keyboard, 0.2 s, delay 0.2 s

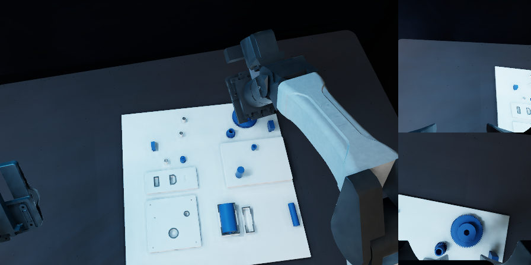R 120 700 364, -13 91 39, 95 0 31, 46. L -287 525 124, -17 64 75, 97 -1 23, 73. Camera 769, 0 91 42, 100 0 0

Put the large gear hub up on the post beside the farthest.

R> a1 f5 w3 x1
